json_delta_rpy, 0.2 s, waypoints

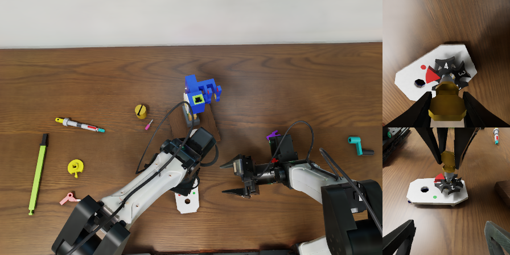R 231 -64 79, -2 93 -38, 100 2 1, 69. L 228 56 83, 1 -1 -100, 92 -40 1, 29. Camera 50 42 932, 38 -1 -93, -3 -100 0

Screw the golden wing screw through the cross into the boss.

{"right": {"position": {"x": 0.1, "y": -0.1, "z": -0.1}, "rotation": {"roll": 0.0, "pitch": 0.1, "yaw": -0.1}, "grip": 0.78}, "left": {"position": {"x": -0.4, "y": -3.7, "z": 0.2}, "rotation": {"roll": 0.1, "pitch": -0.6, "yaw": -0.8}, "grip": 0.00}}
